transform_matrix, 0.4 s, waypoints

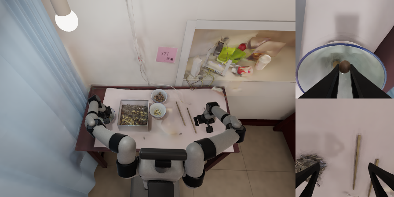R 390 -332 84, 0 -1 -100, -21 98 -1, 89. L 440 400 57, -3 0 -100, -38 93 1, 20. Camera -195 47 1300, 55 2 -83, 3 -100 -1
right matrix: -0.978 -0.208 0.003 0.390 -0.208 0.978 -0.008 -0.332 -0.002 -0.008 -1.000 0.084; gripper: 0.089
left matrix: -0.926 -0.376 -0.032 0.440 -0.376 0.927 -0.002 0.400 0.030 0.010 -0.999 0.057; gripper: 0.020

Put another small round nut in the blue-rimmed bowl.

right matrix: -0.979 -0.205 0.009 0.390 -0.205 0.979 -0.007 -0.332 -0.007 -0.008 -1.000 0.084
left matrix: -0.926 -0.376 -0.037 0.437 -0.376 0.927 -0.017 0.395 0.040 -0.002 -0.999 0.029; gripper: 0.035
